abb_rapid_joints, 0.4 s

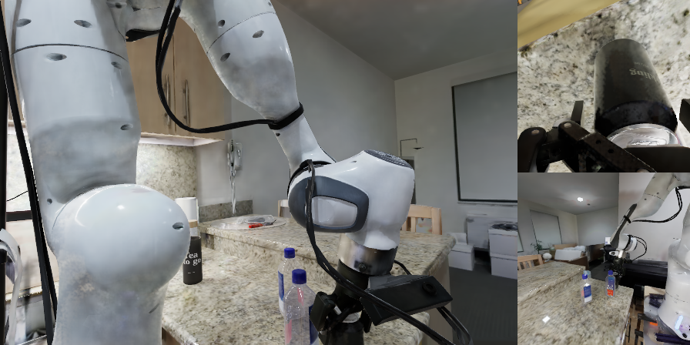R joints 0 -9 -27 -160 32 147 -118, 352 -119 83, 15 30 -94, -90 43 0, 88. Camera -91 -343 384, 72 70 2, 70 -72 -4
MoveAbsJ [-0.3,-9.1,-26.6,-159.7,32.2,147.5,-117.8], vmax, fine, tool0;
g_MoveTo 87.6;

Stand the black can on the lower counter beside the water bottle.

MoveAbsJ [-5.5,-18.5,-26.6,-158.5,19.5,138.3,-109.1], vmax, fine, tool0;
g_MoveTo 87.5;
